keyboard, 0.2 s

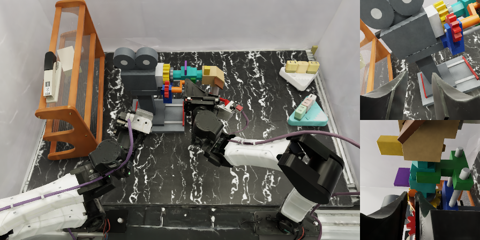R 6 656 527, 3 -7 100, -7 100 7, 11. L -147 649 423, 21 -6 98, 91 37 -17, 32. Camera 921, -3 85 52, 100 4 0

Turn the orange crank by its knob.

R> r1 s3 x11
